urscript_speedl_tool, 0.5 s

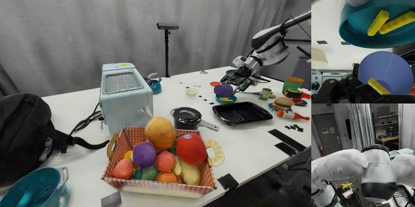R 387 333 645, -71 59 -39, 47 -1 -88, 77. Camera 403, -2 53 85, 100 3 0

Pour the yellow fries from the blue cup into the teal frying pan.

speedl(in_tool([0.001, 0.000, 0.001, 0.01, 0.00, 0.00]), a=5)
rq_move(148)
